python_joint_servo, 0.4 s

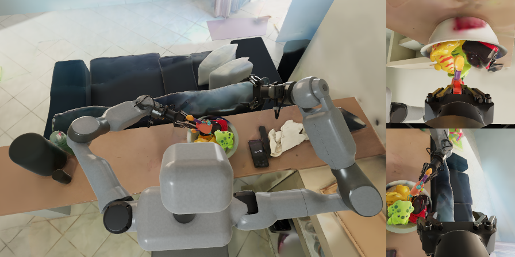R joints 120 18 -119 103 45 -16 -72, 462 -260 424, 53 49 -70, 79 1 61, 89. L joints 141 60 -83 -77 88 24 -67, 434 -76 185, -38 -89 -23, 92 -39 -3, 19. Camera -98 -22 1190, 46 -3 -89, -6 -100 0
right.servo_j([2.102, 0.309, -2.073, 1.802, 0.784, -0.280, -1.256])
right.gripper.move(0.089)
left.servo_j([2.467, 1.041, -1.454, -1.344, 1.535, 0.415, -1.175])
left.gripper.move(0.019)

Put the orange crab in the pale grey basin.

left.servo_j([2.508, 1.032, -1.499, -1.330, 1.571, 0.394, -1.178])
left.gripper.move(0.000)
